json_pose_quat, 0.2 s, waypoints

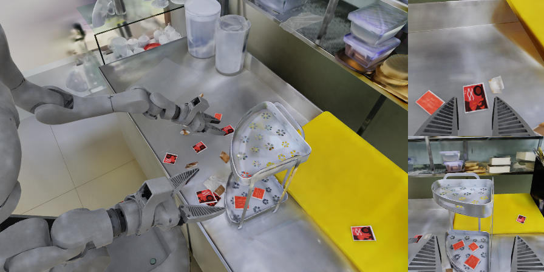R 330 -258 318, 92 0 -38, -2 -100 -3, 119. L 625 93 41, 74 -19 -64, -25 -97 0, 59. Camera 126 -553 983, 34 53 -78, 84 -54 0
{"right": {"position": [0.330, -0.258, 0.318], "rotation": [0.008, -0.831, 0.016, -0.555], "gripper": 0.119}, "left": {"position": [0.625, 0.093, 0.041], "rotation": [0.054, 0.899, -0.111, 0.421], "gripper": 0.059}}

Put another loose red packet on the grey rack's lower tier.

{"left": {"position": [0.636, 0.092, 0.034], "rotation": [0.054, 0.899, -0.111, 0.420], "gripper": 0.061}}
